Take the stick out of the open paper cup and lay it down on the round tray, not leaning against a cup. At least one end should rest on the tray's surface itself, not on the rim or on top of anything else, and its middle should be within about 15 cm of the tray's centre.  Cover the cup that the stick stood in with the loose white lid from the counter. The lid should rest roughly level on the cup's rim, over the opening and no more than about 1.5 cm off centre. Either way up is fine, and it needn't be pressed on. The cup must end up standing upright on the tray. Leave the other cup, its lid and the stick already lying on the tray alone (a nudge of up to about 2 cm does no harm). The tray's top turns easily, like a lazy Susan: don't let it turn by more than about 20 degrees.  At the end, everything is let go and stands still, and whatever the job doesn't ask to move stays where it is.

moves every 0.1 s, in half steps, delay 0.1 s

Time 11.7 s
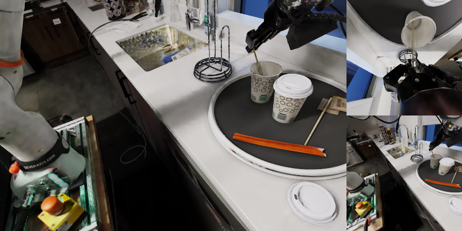C542 R549576401472582550412500452011e452494353

R500500500500500500488
R500500500500500500495
R500500500500500500495
R500500500500500500495
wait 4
R497476506
R493450511
R488410521496500498495
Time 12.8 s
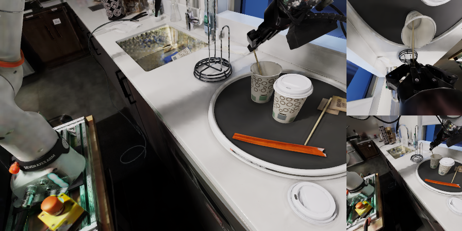C542 R549575401472582551412500452004e451494353

R483376528492498497495
R477354530479498492495
R473346531468498485495
R466380497462494482495
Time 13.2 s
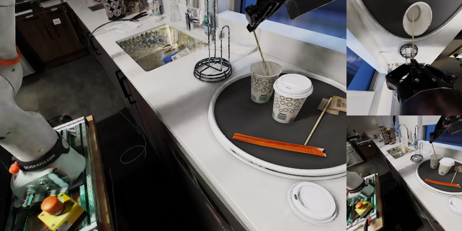C542 R548558405476585548412501453004e447489353

R458416462460490478495
R465458451468490485495
R465496429477492488495
R468522417481490490495
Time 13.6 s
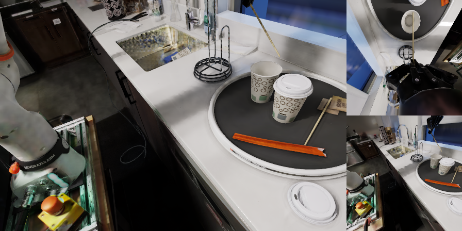C542 R543543402484594530414502449004e437480354

R466536405481488488495
R468530425487488489495
R465528427487486489495
R462526423487484487495
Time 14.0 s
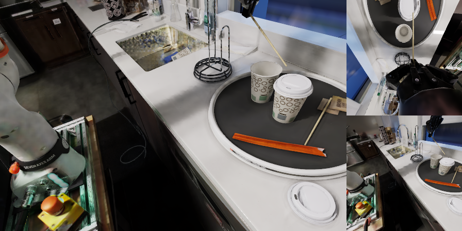C542 R540548392488597523416502446004e431476352

R459530414482482484495
R465522431487486487495
R465532433487484487495
R467540433484482485495
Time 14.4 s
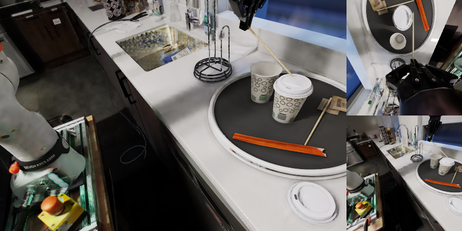C542 R537552381493599515419503442004e425471349

R466554423482480484495
R472542441487484487495
R473552448487484487495
R477560452484482485495
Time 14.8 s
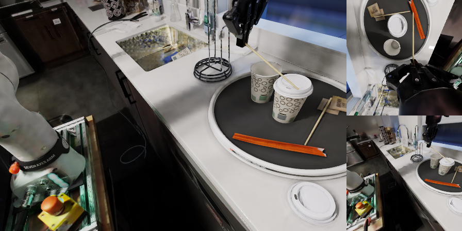C542 R534559373499600506423503437004e419468346

R479574450482480482495
R480558462487484487495
R483562470487484487495
R490566477485484487495
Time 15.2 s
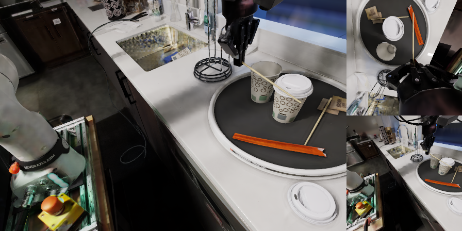C542 R531569367506600498427503431004e416467345

R494578477482484486495
R494562482487488489495
R499568486487490489495
R505574489487492487495
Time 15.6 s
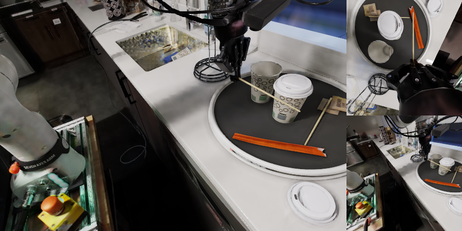C542 R529579365513599492433503426004e415467345

R509588489482490486495
R509572491487494489495
R509576491487494489495
R513572491487494489495
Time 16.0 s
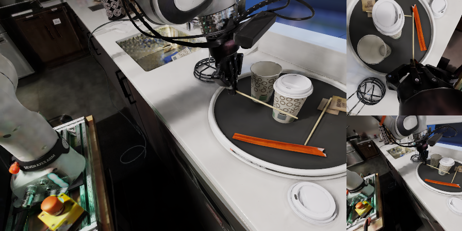C542 R529591365519597487438502422004e418468347

R515570488485494489495
R515568488489496493495
R515558488493500495495
R517548486
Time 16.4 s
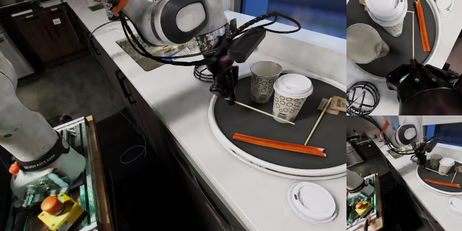C542 R528600366524596483441501419004e422470350

R519538484
R519530484
R517526486
R517522486
